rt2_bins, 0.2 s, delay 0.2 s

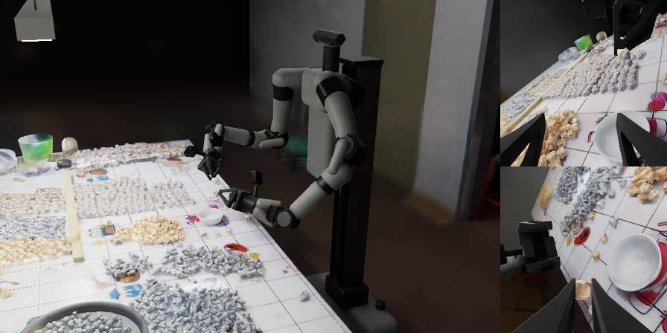R 439 -5 139, 23 91 -34, 46 -41 -79, 13. L 429 148 130, 51 -86 6, -75 -47 -47, 59. Camera 887 1715 825, -31 -89 -34, -95 33 0

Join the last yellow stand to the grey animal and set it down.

0 126 105 120 118 138 130 255 126 131 127 128 128 128 86
